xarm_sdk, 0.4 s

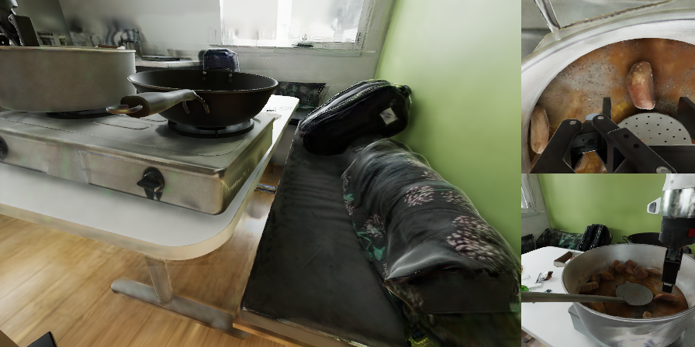R 369 310 232, 0 -1 -100, -36 93 -1, 67. Camera 259 -478 287, 71 50 -50, 60 -80 5
arm.set_servo_cartesian([369.1, 310.1, 231.6, -179.5, 0.0, -158.8])
arm.set_gripper_position(647)

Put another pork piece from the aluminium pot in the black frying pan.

arm.set_servo_cartesian([366.0, 313.0, 224.6, -179.9, -0.1, -157.9])
arm.set_gripper_position(644)
